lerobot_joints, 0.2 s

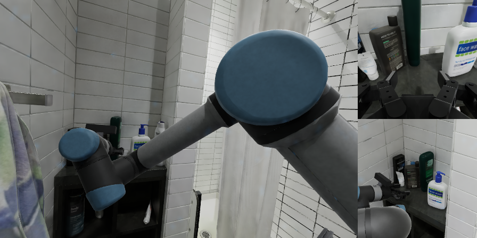R joints -142 -43 82 -182 -142 32, 664 447 382, 87 -31 -37, -34 -94 -2, 67. Camera 24 518 591, 85 -53 -8, -52 -85 9
{"j1.pos": -141.7, "j2.pos": -43.0, "j3.pos": 81.9, "j4.pos": -181.8, "j5.pos": -141.8, "j6.pos": 31.6, "grip.pos": 79}

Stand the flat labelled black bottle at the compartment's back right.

{"j1.pos": -141.0, "j2.pos": -31.6, "j3.pos": 61.8, "j4.pos": -187.7, "j5.pos": -143.2, "j6.pos": 18.5, "grip.pos": 79}
